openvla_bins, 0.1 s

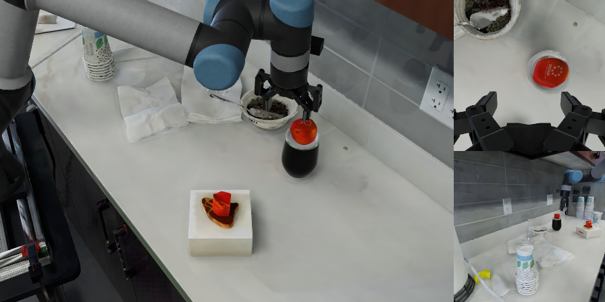R 131 -87 1121, 6 59 81, 91 30 -28, 77. Camera 925, 0 -71 -70

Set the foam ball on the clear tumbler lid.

126 128 128 128 128 128 232
